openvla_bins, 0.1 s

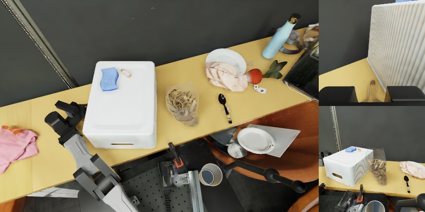R -340 0 919, 36 -75 55, 93 30 -21, 10. Camera 827, 0 -45 -89

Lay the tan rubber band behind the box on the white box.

127 130 120 128 128 128 27
